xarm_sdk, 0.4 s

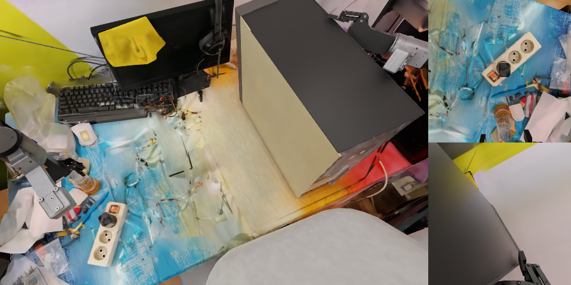R 484 -388 440, 76 65 3, 28 -37 89, 31. L 443 337 228, -1 1 -100, -34 94 1, 59. Camera 119 68 832, 42 -18 -89, -39 -92 0
right.set_servo_cartesian([484.3, -388.4, 440.1, 87.8, -27.5, 131.6])
right.set_gripper_position(370)
left.set_servo_cartesian([443.2, 336.7, 228.5, 179.5, -0.5, -160.0])
left.set_gripper_position(718)

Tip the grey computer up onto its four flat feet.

right.set_servo_cartesian([482.0, -405.8, 436.0, 85.0, -28.8, 133.3])
right.set_gripper_position(0)
left.set_servo_cartesian([443.0, 336.8, 228.3, 179.5, -0.6, -160.0])
left.set_gripper_position(728)
